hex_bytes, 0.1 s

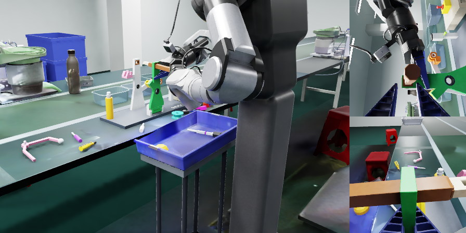R -84 295 1342, -65 25 -72, -75 0 67, 12. L 0 248 1253, -7 -1 100, 0 100 1, 29. Camera 473, 0 33 94, 100 -1 0

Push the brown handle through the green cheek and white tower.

800800800800800800FFF7FE7FF7FD8008008009D5
